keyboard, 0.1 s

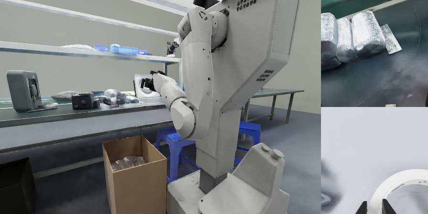R 90 -306 1731, -48 55 68, 82 0 58, 13. L -102 61 1014, -47 35 81, 88 30 38, 90. Camera 206, 0 20 98, 100 0 0

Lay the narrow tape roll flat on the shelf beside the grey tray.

R> a2 f5 w3 x13 L> x1
